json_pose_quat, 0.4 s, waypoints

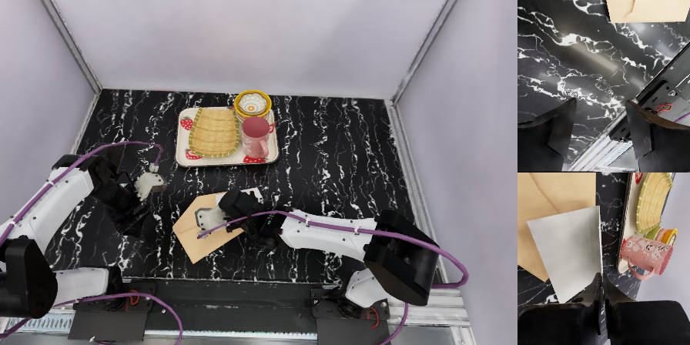R 248 -10 101, 61 43 -67, 67 17 72, 1. L 172 272 86, 0 -33 -94, -78 -59 21, 63. Camera -128 -50 870, 52 -1 -86, 3 -100 2
{"right": {"position": [0.248, -0.010, 0.101], "rotation": [0.139, 0.517, 0.752, 0.385], "gripper": 0.001}, "left": {"position": [0.172, 0.272, 0.086], "rotation": [0.152, 0.889, -0.426, 0.073], "gripper": 0.063}}

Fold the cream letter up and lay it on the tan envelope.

{"right": {"position": [0.273, 0.107, 0.110], "rotation": [0.081, 0.363, 0.815, 0.444], "gripper": 0.000}, "left": {"position": [0.194, 0.268, 0.101], "rotation": [0.134, 0.885, -0.422, 0.144], "gripper": 0.064}}
